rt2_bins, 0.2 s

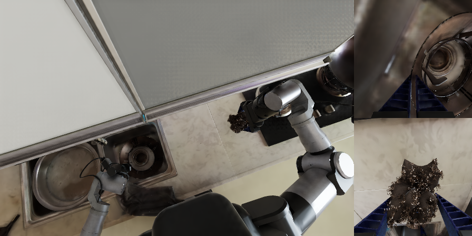R 329 -395 135, 1 12 -99, -100 6 0, 78. L 313 246 -89, 24 1 -97, 49 -86 12, 10. Camera 200 -23 967, 28 -10 -95, -32 -95 0

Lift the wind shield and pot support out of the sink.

0 128 124 149 127 129 165 156 128 124 143 98 111 133 255
